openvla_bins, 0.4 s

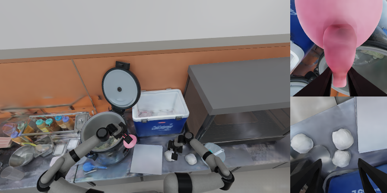R 232 436 1079, 0 72 69, -97 -18 19, 63. L -164 264 958, 6 47 88, -68 67 -31, 25. Camera 1305, -2 -68 -73

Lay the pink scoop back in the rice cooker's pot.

128 128 128 128 128 128 180 47 101 153 126 103 78 0
